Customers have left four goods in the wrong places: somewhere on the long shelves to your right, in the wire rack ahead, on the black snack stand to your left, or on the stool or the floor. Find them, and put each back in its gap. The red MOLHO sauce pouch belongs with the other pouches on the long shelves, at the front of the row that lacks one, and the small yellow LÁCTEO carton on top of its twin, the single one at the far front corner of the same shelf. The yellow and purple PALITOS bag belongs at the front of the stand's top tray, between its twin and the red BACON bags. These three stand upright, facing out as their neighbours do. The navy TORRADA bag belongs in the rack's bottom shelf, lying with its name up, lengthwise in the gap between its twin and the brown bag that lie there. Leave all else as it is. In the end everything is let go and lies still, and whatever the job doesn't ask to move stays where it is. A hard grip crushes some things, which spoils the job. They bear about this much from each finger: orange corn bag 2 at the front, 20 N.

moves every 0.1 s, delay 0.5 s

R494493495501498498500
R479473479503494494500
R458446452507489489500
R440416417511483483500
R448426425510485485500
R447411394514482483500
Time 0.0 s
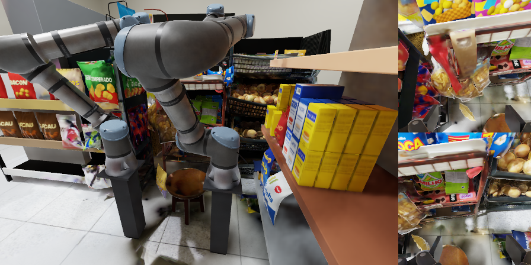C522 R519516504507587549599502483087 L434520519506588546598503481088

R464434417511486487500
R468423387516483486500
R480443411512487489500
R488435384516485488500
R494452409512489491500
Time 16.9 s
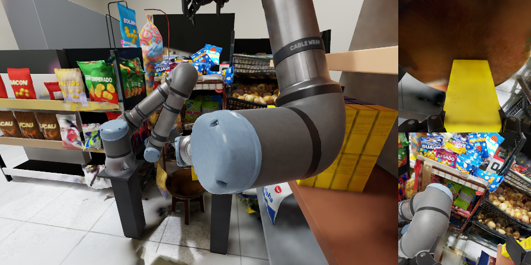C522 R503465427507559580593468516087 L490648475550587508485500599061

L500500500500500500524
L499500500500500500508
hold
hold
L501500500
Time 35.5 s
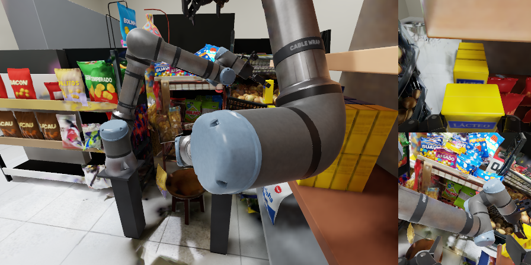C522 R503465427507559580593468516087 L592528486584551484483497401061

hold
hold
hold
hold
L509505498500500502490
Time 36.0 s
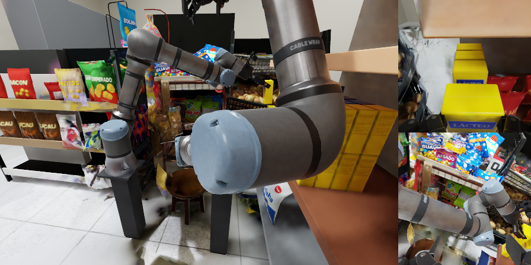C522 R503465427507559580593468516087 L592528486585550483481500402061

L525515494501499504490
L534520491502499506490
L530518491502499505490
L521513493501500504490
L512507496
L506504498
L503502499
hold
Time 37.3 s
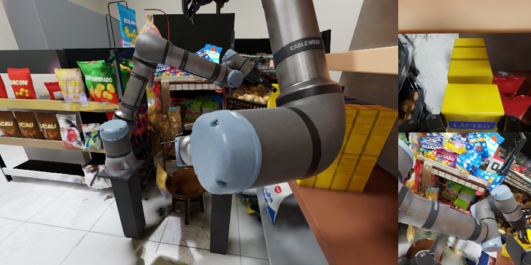C522 R503465427507559580593468516087 L601533484582555484481500402061

L499500500500500500523
L499500500500500500523
L499500500500500500522
L500499500500500500506
hold
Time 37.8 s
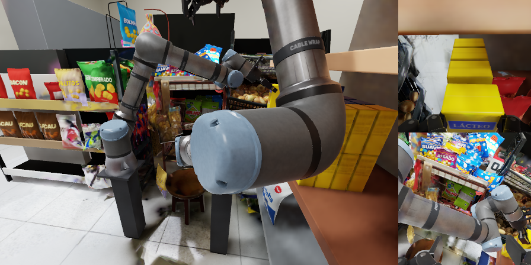C522 R503465427507559580593468516087 L601533483582555484481500402061

hold
hold
hold
hold
L484483504
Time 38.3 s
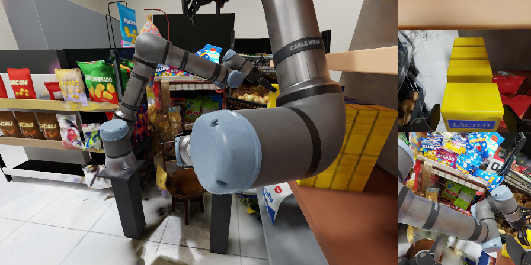C522 R503465427507559580593468516087 L601534483582555484481500402084

L452455510
L435443512
L441451511
L457466508
L475482504
L487493502
L494498501
L497500501
L499501501
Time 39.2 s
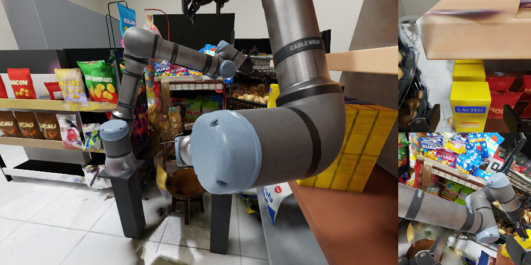C522 R503465427507559580593468516087 L589522486582555484481500402084

hold
hold
hold
hold
hold
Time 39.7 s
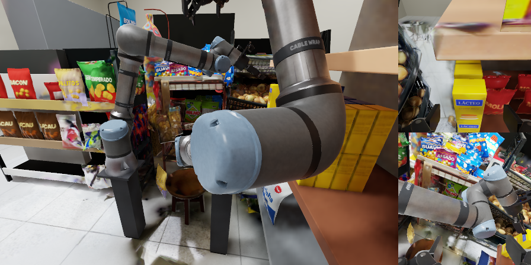C522 R503465427507559580593468516087 L584518486582555484481500402084

L496496504501499500500
L481483515502496500500
L458462531503491500500
L426438549505486500500
L393418562507481501500
L407431552506484501500
L382423555507481501500
L409445539505486501500
L380436542506482502500
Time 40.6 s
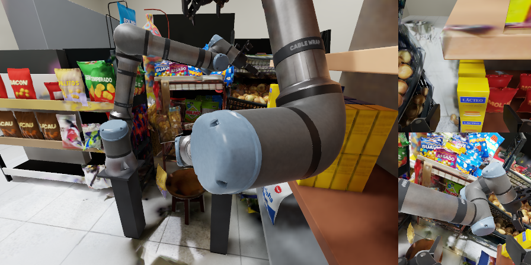C522 R503465427507559580593468516087 L580515490582555487484501401084

L406452530505486501500
L373444532507481502500
L400458523505485501500
L369453521507481502500
L398465514505485502500
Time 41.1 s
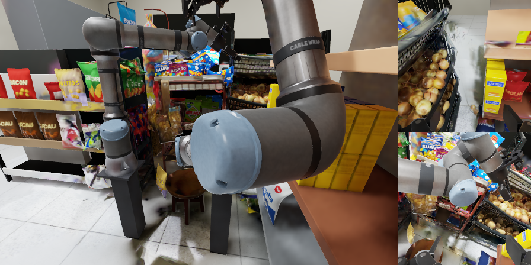C522 R503465427507559580593468516087 L554495505583556504500507400084

L369462511506482503500
L399473506505486502500
L376472501505483503500
L364475495506481503500
L389482494505485502500
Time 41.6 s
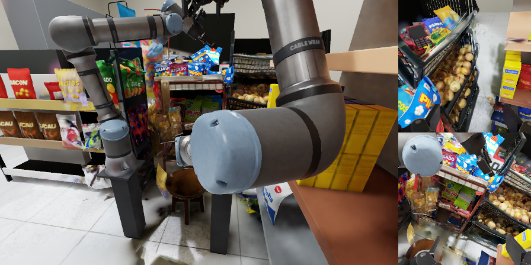C522 R503465427507559580593468516087 L521480514580557521516513402084

L388485489505484502500
L401490487504486502500
L419494487503489502500
L442497490502492502500
L464499493502495501500
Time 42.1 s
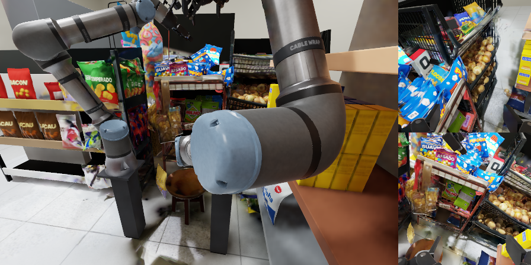C522 R503465427507559580593468516087 L482469517572557539534519408084

L481499496
L490500498
L495500499
L497500500
hold
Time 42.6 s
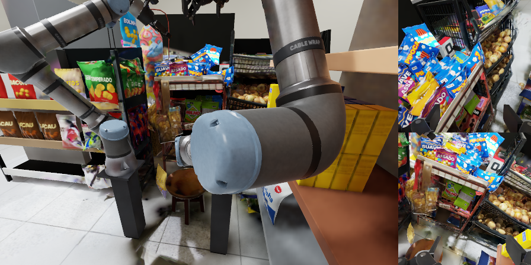C522 R503465427507559580593468516087 L456466514566557550545523414084

hold
hold
hold
hold
hold
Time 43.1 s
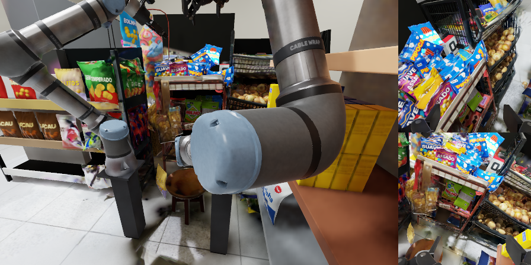C522 R503465427507559580593468516087 L451466513564556552547525415084

L499499501499499500500
L494499505498497500500
L485497512496493500500
L473496519493488500500
L459494527490482499500
L445492533488476498500
L432491537485471497500
L418490539483467496500
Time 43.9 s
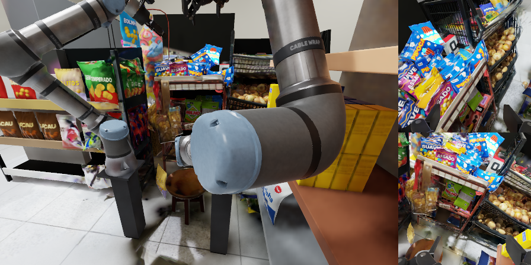C522 R503465427507559580593468516087 L450466513564557552548524416084

L406489538481463495500
L395489535480459493500
L385489529480456491500
L376489522480454489500
L370490512480452487500
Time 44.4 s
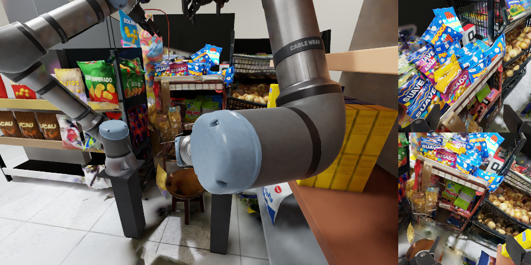C522 R503465427507559580593468516087 L438464521554562558564515425084

L367490502480451485500
L398493498485462488500
L398493490486462487500
L398493482488462486500
L393493474488459484500
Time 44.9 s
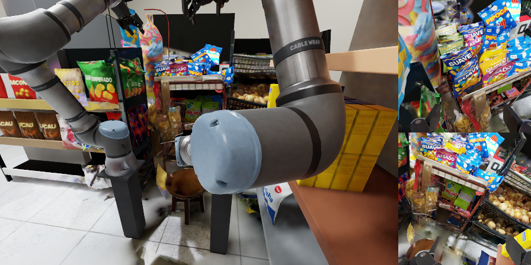C522 R503465427507559580593468516087 L406461532533571563590497457084

L391493466488458483500
L395494460489459483500
L403495457491461483500
L415495456493465485500
L428496459494470487500
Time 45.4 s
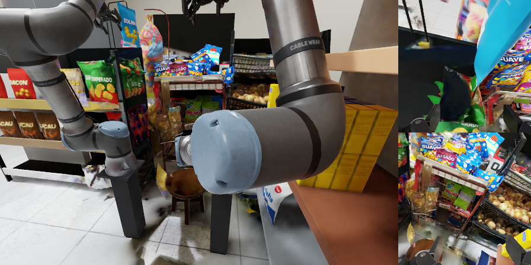C522 R503465427507559580593468516087 L375458532517578561598481496084

L443497465496475489500
L460498473497482492500
L475499482498488495500
L486499490499493497500
L493499495500497498500
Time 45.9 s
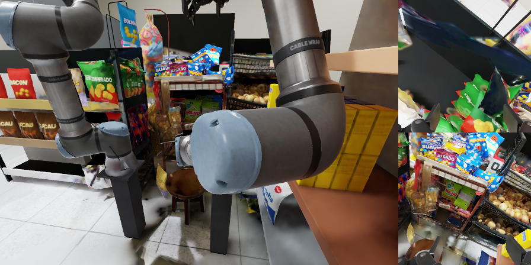C522 R503465427507559580593468516087 L342457520505583556584466542084

L497500498
L498500499
hold
hold
hold
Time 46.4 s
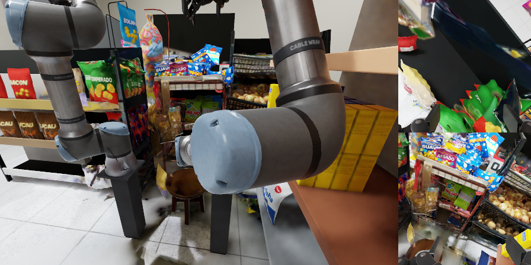C522 R503465427507559580593468516087 L330456512502584554572462557084

hold
hold
hold
L493505504498498500500
L471518513492492498500
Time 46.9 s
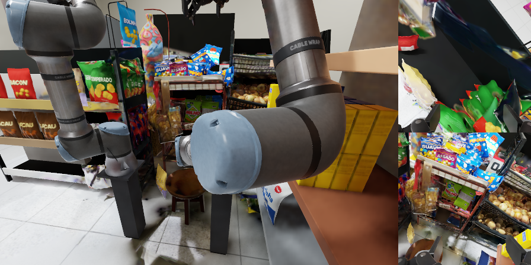C522 R503465427507559580593468516087 L329456512502584554572461557084

L440540525485483496500
L406566536477474494500
L417559531480477495500
L396579533475471495500
L422561523481478496500
L404580523476473497500
L392597520473470497500
L411581515477475498500
L407590511476474499500
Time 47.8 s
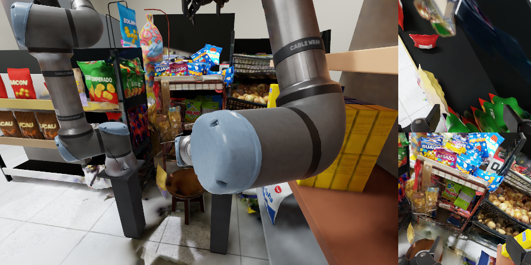C522 R503465427507559580593468516087 L311468519498591541559468574084

L416586506477477500500
L430574502481481500500
L450553500486487500500
L469533499492492500500
L484518499496495500500
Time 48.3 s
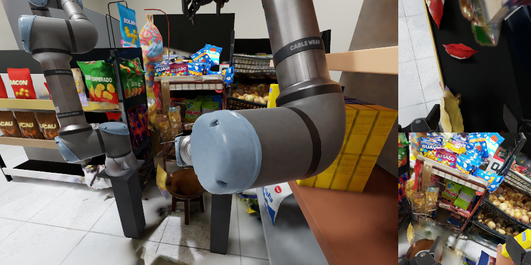C522 R503465427507559580593468516087 L283492526494598516535487593084

L492509500498498500500
L496504500
L498502500
hold
hold
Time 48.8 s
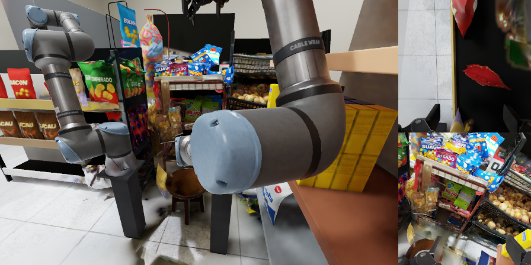C522 R503465427507559580593468516087 L264511527493600497518504598084

hold
hold
hold
L500500500500499500500
L500501501500495500500
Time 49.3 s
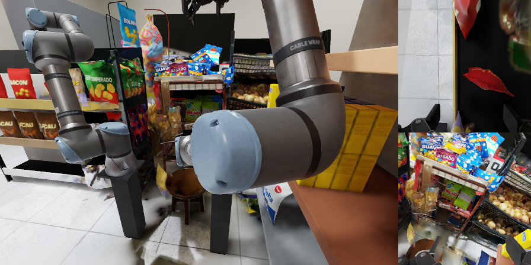C522 R503465427507559580593468516087 L263513527493600496517505598084

L499502502501490500500
L499504504502483500500
L498506506503477500500
L497507508504471500500
L496509509504466499500
L496510510504462499500
L495511511504458498500
L495511511504456498500
L495511511504455498500
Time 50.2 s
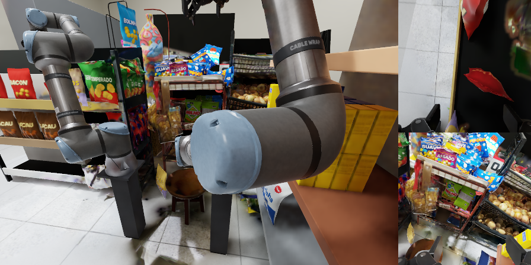C522 R503465427507559580593468516087 L262513528493600496504504600084

L495511511504455498500
L495511511504457498500
L496510511503459498500
L496510510503463498500
L497508509502468498500
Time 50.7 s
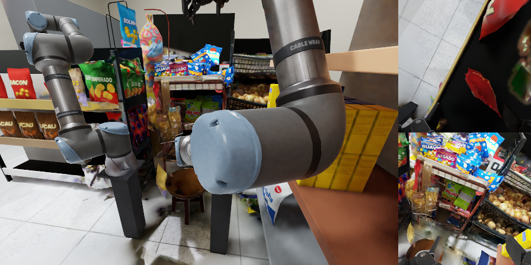C522 R503465427507559580593468516087 L261516531495600498465500594084

L497507507502474499500
L498505505501481499500
L498503504501487499500
L499502502501493500500
L499501502501496500500
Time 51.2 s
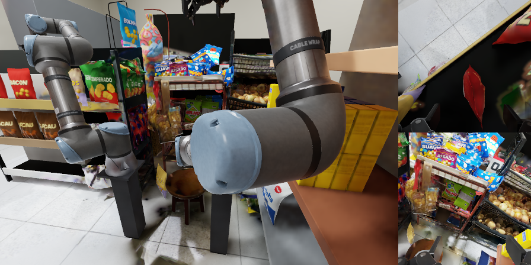C522 R503465427507559580593468516087 L260520534498600500428499570084

hold
hold
hold
hold
hold
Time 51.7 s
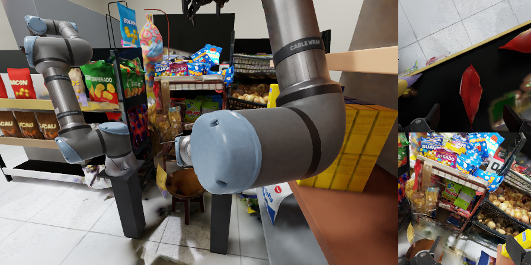C522 R503465427507559580593468516087 L259521535499600501416498554084

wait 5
L499511501
L498534502
L499557501
L500563500
L500551499
L501534499
L501519499
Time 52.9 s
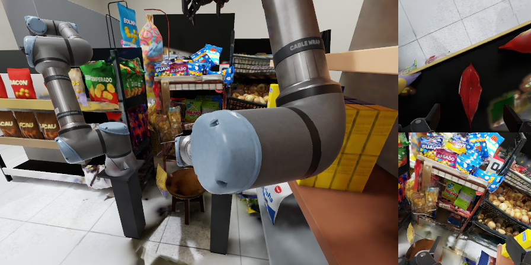C522 R503465427507559580593468516087 L259522535499600501415498553084

L500509499
L500505499
hold
hold
hold
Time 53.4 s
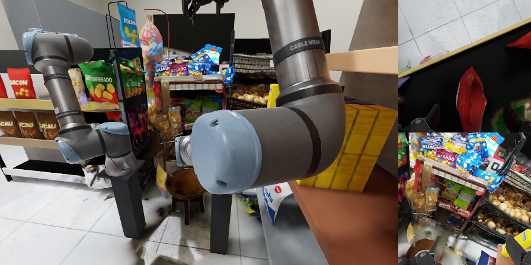C522 R503465427507559580593468516087 L259536536499600501416498553084

hold
L500498500
L500498501
hold
hold
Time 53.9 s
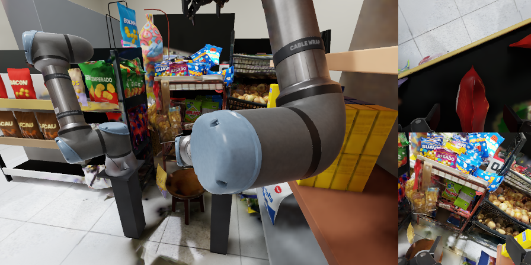C522 R503465427507559580593468516087 L259539535499600501415498553084

hold
hold
L500502500
L500502500
hold
hold
